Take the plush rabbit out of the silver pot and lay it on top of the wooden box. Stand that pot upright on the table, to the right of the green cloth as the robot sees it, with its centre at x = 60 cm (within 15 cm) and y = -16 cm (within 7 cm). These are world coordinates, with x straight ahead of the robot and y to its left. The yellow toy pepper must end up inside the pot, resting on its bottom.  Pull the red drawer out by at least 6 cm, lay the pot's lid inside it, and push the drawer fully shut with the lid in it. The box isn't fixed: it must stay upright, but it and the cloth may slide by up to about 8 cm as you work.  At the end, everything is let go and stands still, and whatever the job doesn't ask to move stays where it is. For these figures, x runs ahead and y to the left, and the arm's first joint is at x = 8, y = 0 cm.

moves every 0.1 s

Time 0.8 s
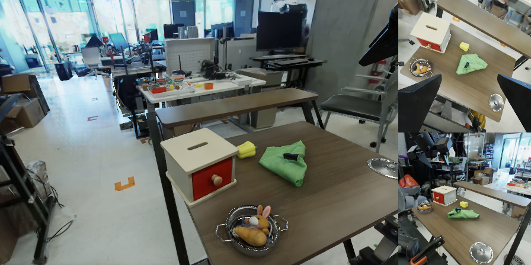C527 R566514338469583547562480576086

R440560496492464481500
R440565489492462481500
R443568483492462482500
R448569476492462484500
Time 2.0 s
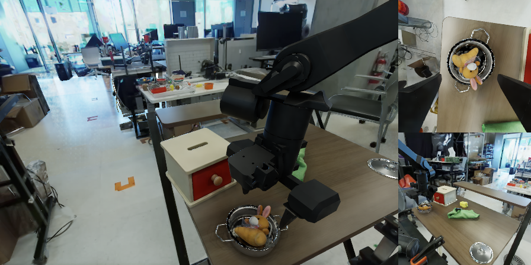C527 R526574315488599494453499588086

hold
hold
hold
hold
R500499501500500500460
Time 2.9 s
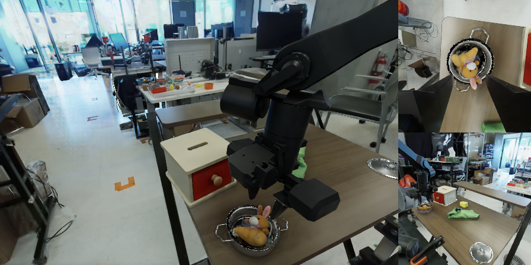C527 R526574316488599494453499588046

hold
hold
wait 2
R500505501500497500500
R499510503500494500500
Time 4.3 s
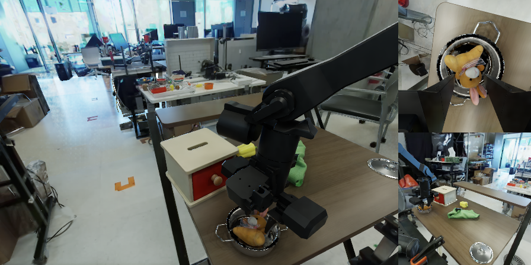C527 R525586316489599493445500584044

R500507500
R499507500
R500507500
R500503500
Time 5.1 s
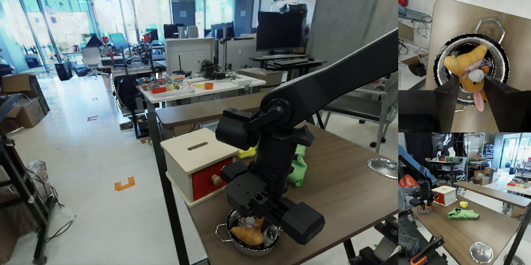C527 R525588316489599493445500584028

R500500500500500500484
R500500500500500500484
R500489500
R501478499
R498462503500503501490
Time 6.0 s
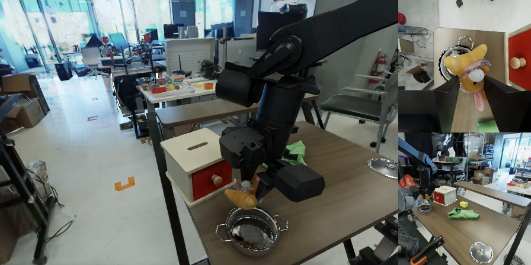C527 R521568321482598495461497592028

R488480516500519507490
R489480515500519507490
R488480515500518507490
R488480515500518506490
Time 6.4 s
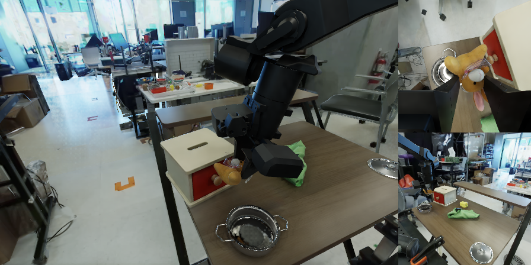C527 R517561326474596501483494598028

R489481515499517506490
R492486511499513505490
R495491508500509504490
R498496504500505502490
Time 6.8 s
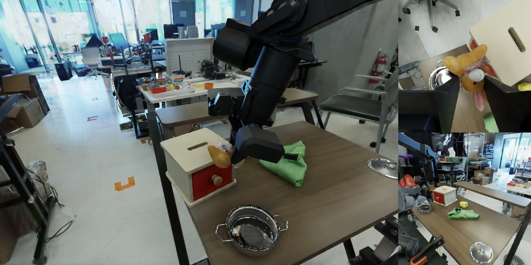C527 R514556331468594507503494600028

R499498502
hold
hold
hold
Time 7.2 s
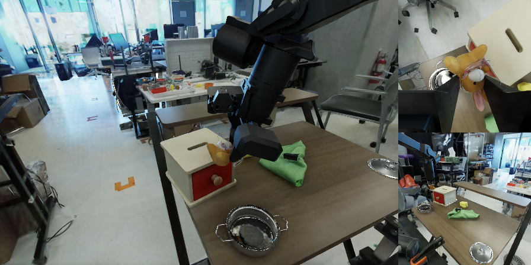C527 R513555331468594507505494600028

hold
R498500504501501501490
R491502512502505505490
R484502523503511510490
R479503532502515515490
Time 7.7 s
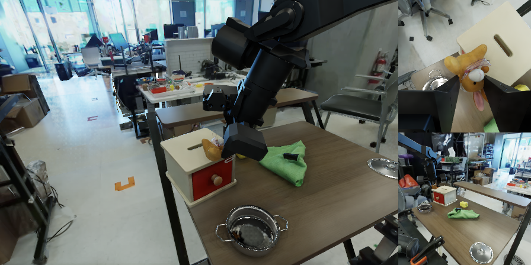C527 R509556338460591513515492599028

R478501538502517518490
R477498541503517520490
R480496539502517520490
R484495534501514519490
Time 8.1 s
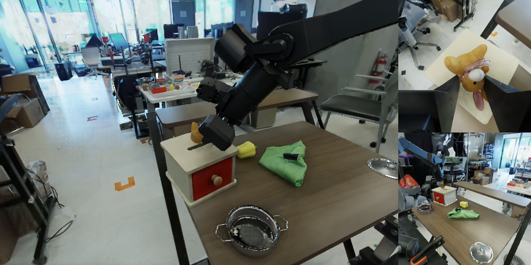C527 R501556353443577528540496592028

R489495526501510515490
R493497516501506509490
R498499506500503504490
hold
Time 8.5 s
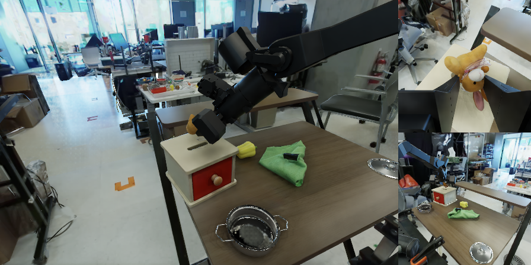C527 R499555359437570534547500588028

hold
hold
hold
R498506501
R495511503
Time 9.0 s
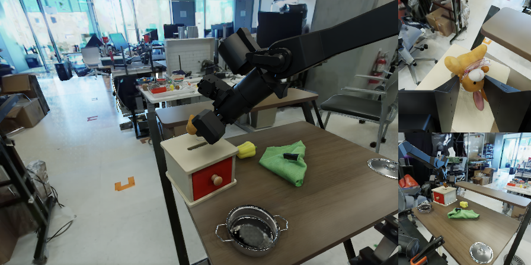C527 R498556359437570534547500588028

R493513503
R495511503
R496510503
R497506502
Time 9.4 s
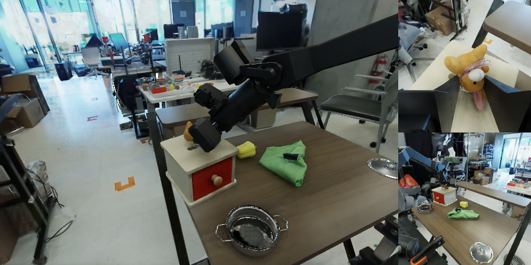C527 R497561360437570534547500588028

hold
R500499500501499500526
R500499500500500500526
R500500500500500500520
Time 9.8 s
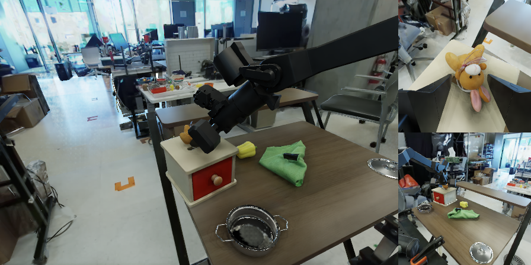C527 R496561360437570534547500588054

hold
hold
hold
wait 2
R504493497
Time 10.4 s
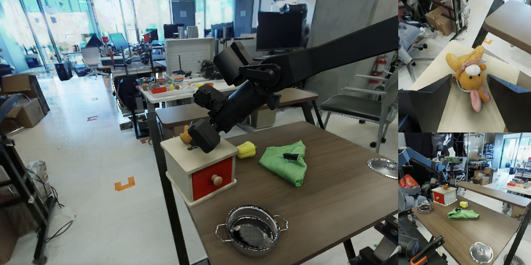C527 R497561360437570534547500588053

R509485495
R511473490498502501500
R510464485497504502500
R506463480494506503485
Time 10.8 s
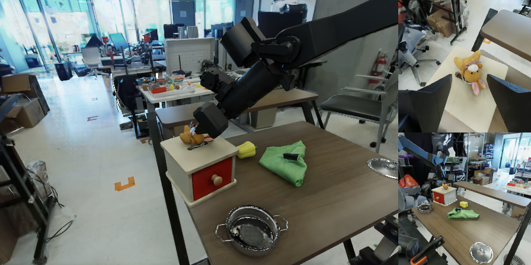C527 R500550356437570534550503586048

R502464478493507504485
R502473483494506503490
R501481488496504502500
R501492494
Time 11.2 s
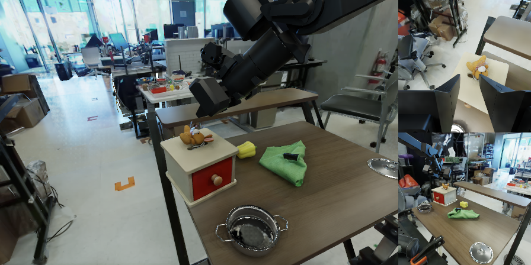C527 R500540350437570534556511582028

R501498499
hold
hold
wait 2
R500516487497500495500
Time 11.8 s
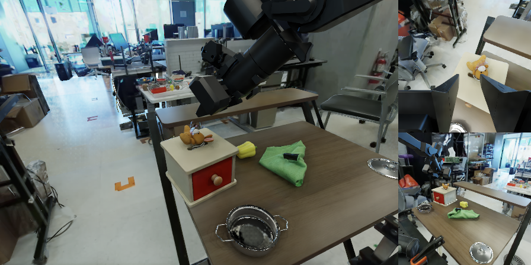C527 R500540349438571533556511582031

R504553454489498483500
R517590416483496468500
R535603394481494460500
R548586402486493461500
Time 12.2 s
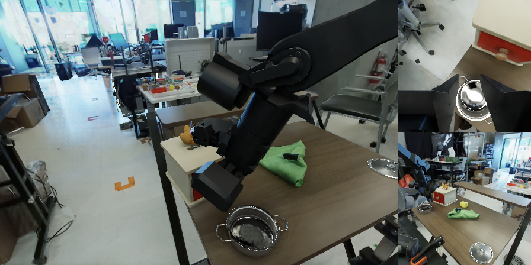C527 R510572316472595512554505584031

R541551436492495472500
R520519474497498488500
R504502496
hold
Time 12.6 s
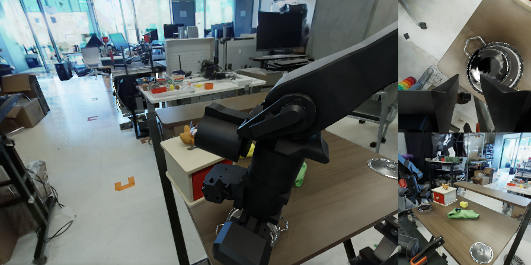C527 R518580305489599507552499586031

hold
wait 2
R500506501
R499512502
R499512501
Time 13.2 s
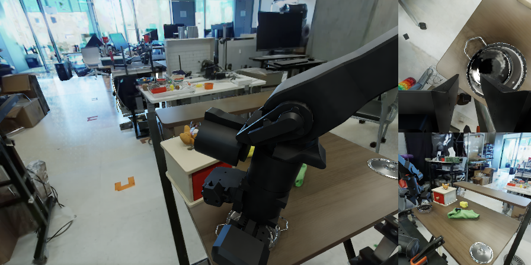C527 R517583305489599507552499585031

R499512501
R498513501
R498514501
R498511501
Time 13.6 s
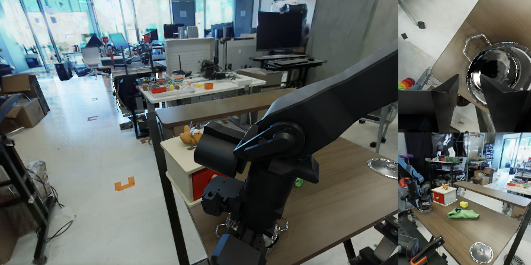C527 R517587305489599507552499585031

R498508501
R499504500
R500502500
R500501500500499499468
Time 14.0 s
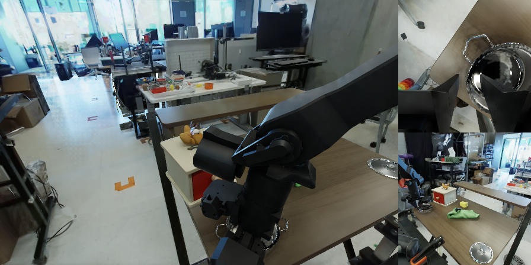C527 R517589305489599507552499585024

R500501500500499499468
R499499500500500500483
R500500500500500500495
R500501500500500500495
R500500500500500500495
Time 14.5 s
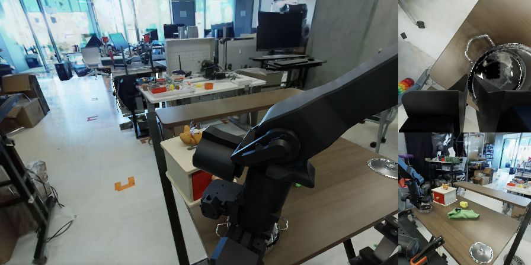C527 R517589305489599507552499586005

R501489500
R502478501
R509468515501497500495
R515463528501494499495
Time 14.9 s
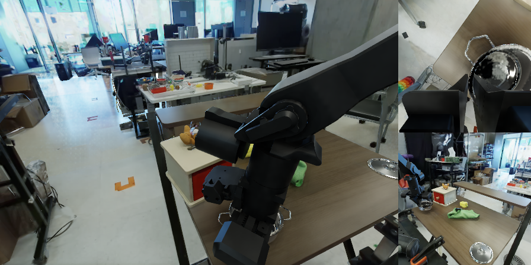C527 R519581309490599507550499587005

R522462537502493499495
R523462538502493499495
R522463538502492499495
R523463537502492499495
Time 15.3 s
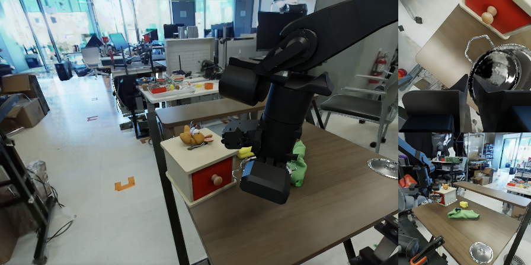C527 R528566324491599508540497591005

R523463536502493499495
R521465536502493499495
R516473527501495499495
R512481519500496499495
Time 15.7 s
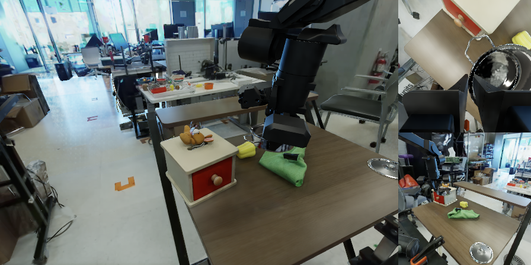C527 R536554336491599508532495594005

R504491508
R501496503
hold
hold
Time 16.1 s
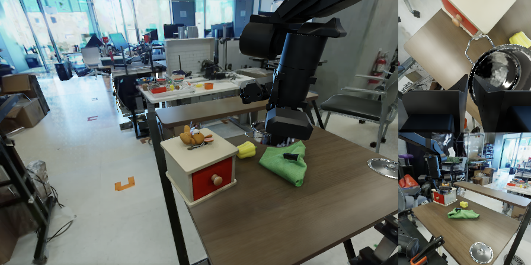C527 R536553338491599508531495595005

hold
R506503508501502501495
R524514528500508501495
R549528552499517501495
R574538568499523501495
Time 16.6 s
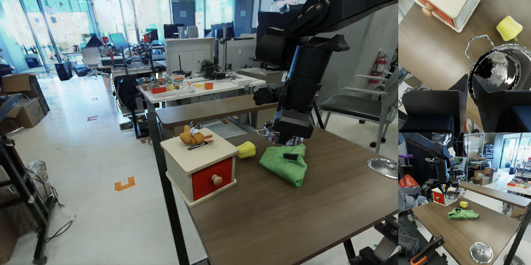C527 R549560351491599509545496589005

R592546570498526502495
R601548563499526502495
R599545548499524502495
R583535532499520501495
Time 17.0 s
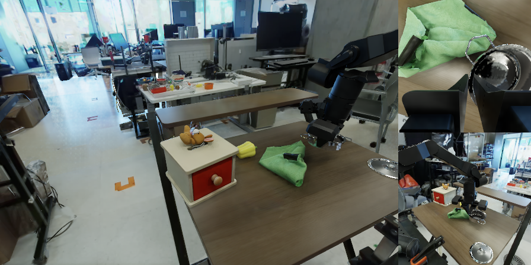C527 R589579373492599510573499568005

R553522517499512501495
R520509506500504501495
R502501501
R498500500
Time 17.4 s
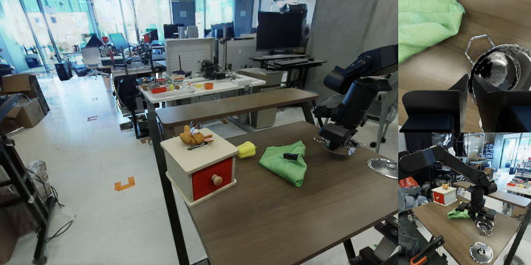C527 R598583376492599510578500563005

hold
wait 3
R500505500
R500511500500501499496
R501514500
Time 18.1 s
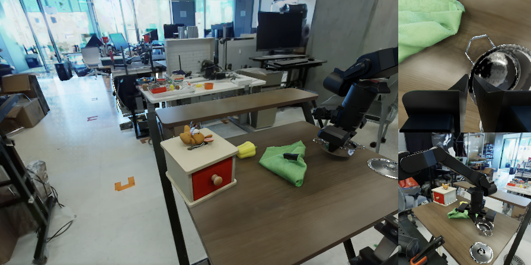C527 R598585376492599510578500563005

R500513500
R500512500
R500507500
R500503500
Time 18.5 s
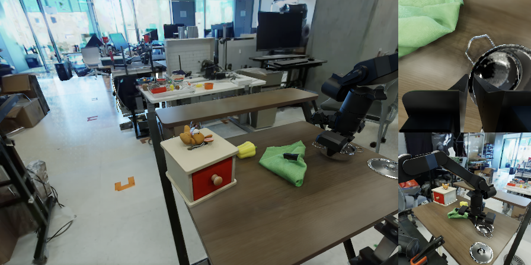C527 R598588376493599511578499562005

R501502499500500500523
R501501499500500500523
R501502499499500500520
hold
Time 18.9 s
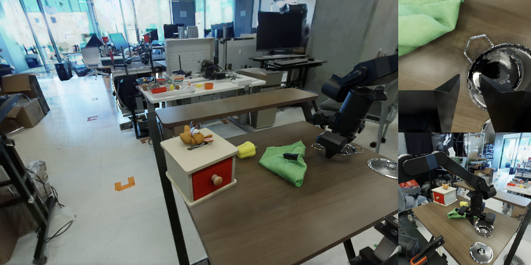C527 R598588376492599511578499562028

hold
hold
R500491498
R501481498
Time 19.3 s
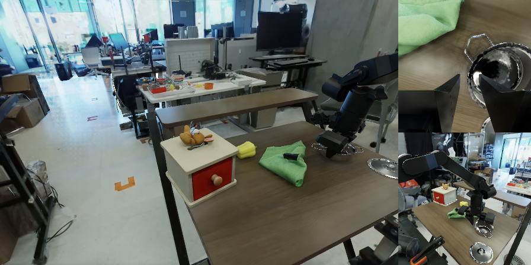C527 R598588376493599510578500562028

R497469500503496500500
R493463502506491500500
R488463503508487501514
R485466504510486501514
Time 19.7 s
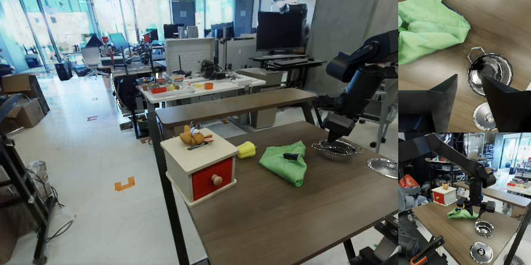C527 R595573377490598517570495571040

R485469504510486501519
R486471504509486501511
R490478503506489501512
R493485502505493500500
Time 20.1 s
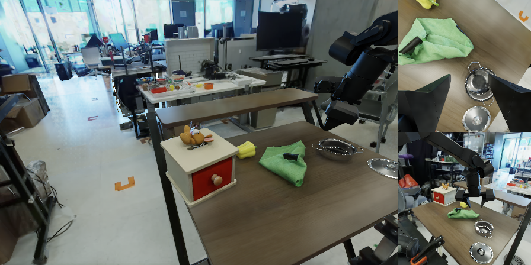C527 R590563379485595526557487581059

R497492502502497500500
R499497501
hold
hold
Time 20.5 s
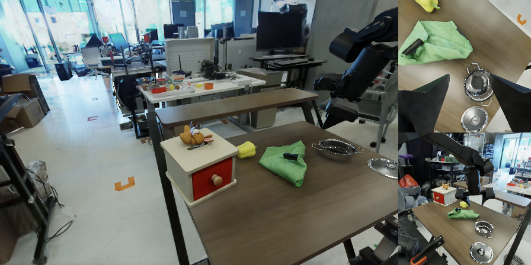C527 R589561379484595527556486582061

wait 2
R494502502502498501500
R480508506504494503500
R461516510507488506500
R444522512510483508500
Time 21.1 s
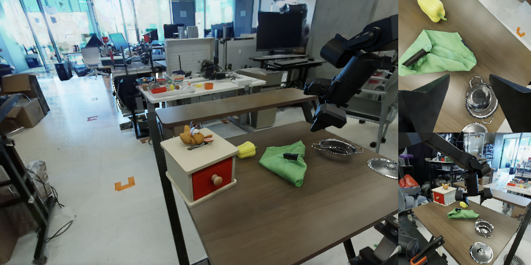C527 R582564381478593530550484585061

R435525510513480510500
R430524505514479511500
R432523499513479510500
R439519495512481509500
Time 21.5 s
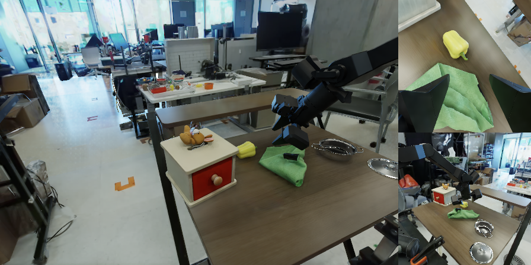C527 R552575383453580537525472593061

R453515493510485507500
R472509494506491504500
R490504498502496502500
hold
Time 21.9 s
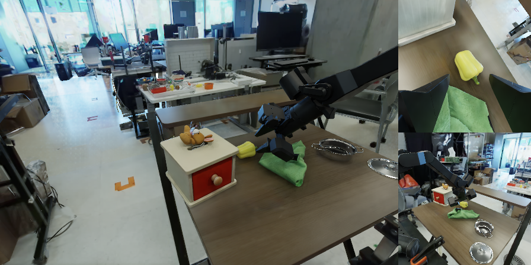C527 R542579382444575537516467593061

hold
hold
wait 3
R497504503501501500500
R493508504501501501500
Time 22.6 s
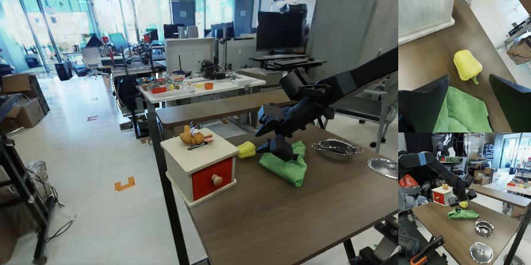C527 R541580382444574537516466593061

R491511505501501502500
R493508504
R494508505
R492508505
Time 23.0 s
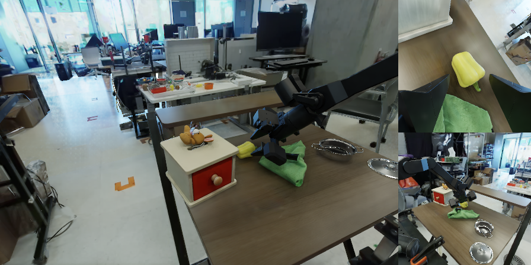C527 R538583384443573538518465592061

R491510506500500501500
R492509505
R494507505
R494507505
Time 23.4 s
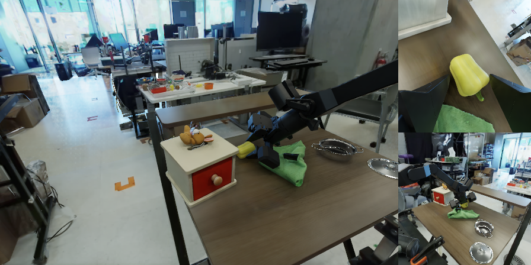C527 R535587386443573538518466592061

R496504503
R498502500
R500501500500500500490
R500501500500500500490
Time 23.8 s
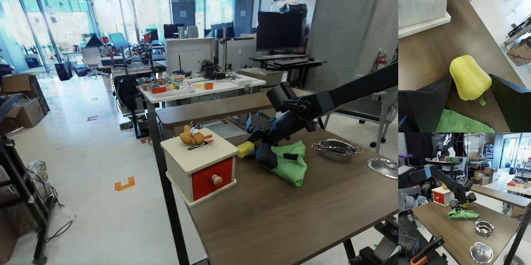C527 R535588386443573538518466592054

R500500501500501500487
R499501501500500500488
R499501500500500500482
R499501499500500500484
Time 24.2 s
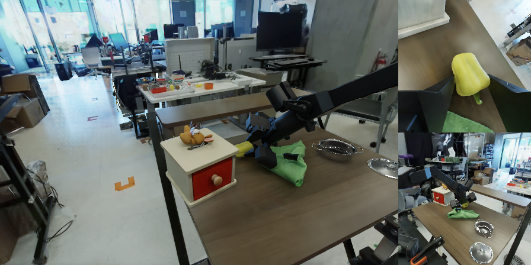C527 R534587387443572539518465592044

R500502499500500500486
R501502499500500500487
R501501500499500500487
R500501499499500500487
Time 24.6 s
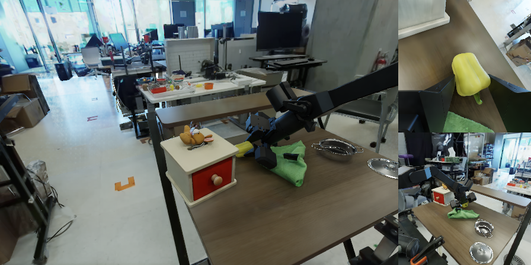C527 R534587387443572539518465592043

R504492497
R507482495
R514472498497505502490
R519465502494509503490
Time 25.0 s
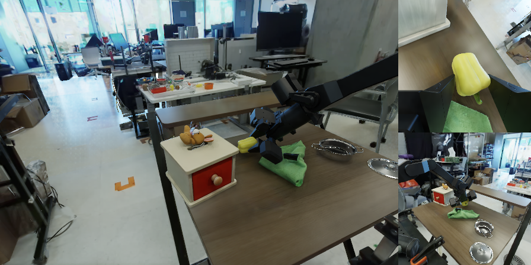C527 R538581385444573538522469592043

R517473503494510503490
R512481503495507502490
R505491502498503501490
R502495502
